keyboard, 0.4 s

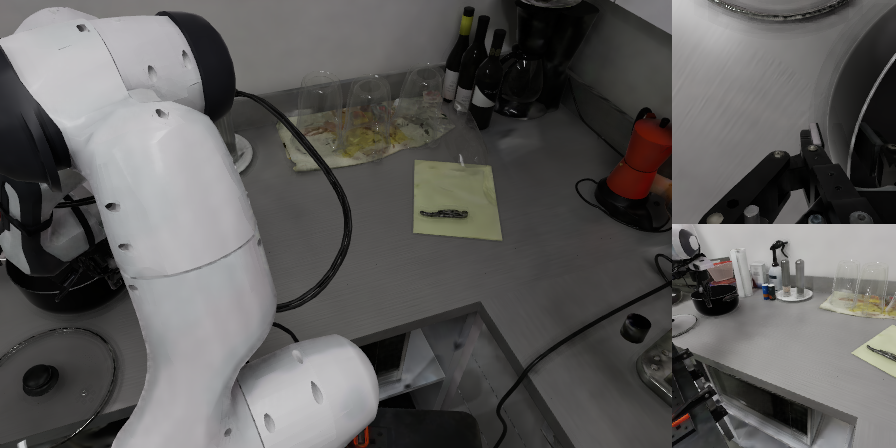R -452 788 592, -3 100 3, -83 -4 55, 30. Camera 874, 0 73 69, 100 0 0

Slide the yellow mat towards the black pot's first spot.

> d1 r21 w1
